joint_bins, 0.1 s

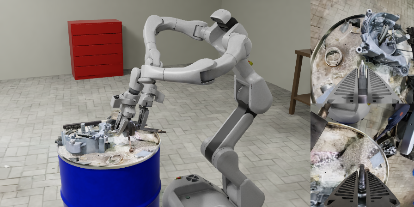R joints 56 -19 -126 -104 -14 0 42, 515 71 115, 31 22 -93, -8 98 20, 21. L joints -22 36 79 -76 -141 38 57, 645 80 113, 32 -20 -93, 8 -97 24, 25. Camera 1021 1686 865, -32 -88 -34, -94 34 0

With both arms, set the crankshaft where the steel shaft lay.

130 127 130 126 129 129 130 0 126 129 128 126 125 128 131 0
